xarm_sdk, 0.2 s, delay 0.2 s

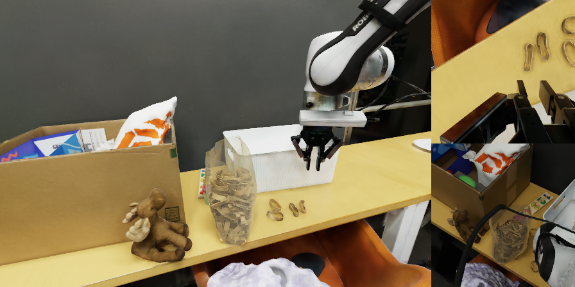R 644 -88 146, -1 1 -100, 78 62 0, 22. Camera 368 470 427, 75 -56 -34, -61 -79 -4
arm.set_servo_cartesian([643.6, -88.1, 146.3, -180.0, -0.4, 128.6])
arm.set_gripper_position(214)

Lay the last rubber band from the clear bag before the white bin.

arm.set_servo_cartesian([645.5, -88.8, 144.9, -179.9, -0.3, 128.4])
arm.set_gripper_position(211)
